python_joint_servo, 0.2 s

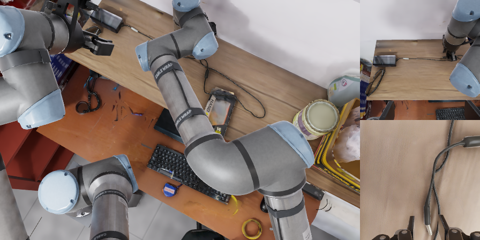R joints -39 -143 -55 -71 90 130, 616 239 606, 0 0 -100, -98 -18 0, 34. L joints -45 -53 -110 -86 70 41, 372 359 998, 49 0 -87, 0 -100 0, 87. Camera 131 -1 1724, 21 11 -97, 47 -88 0
right.servo_j([-0.686, -2.494, -0.968, -1.247, 1.569, 2.268])
right.gripper.move(0.034)
left.servo_j([-0.783, -0.920, -1.920, -1.504, 1.220, 0.717])
left.gripper.move(0.087)

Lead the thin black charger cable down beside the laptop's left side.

right.servo_j([-0.691, -2.507, -0.949, -1.259, 1.575, 2.254])
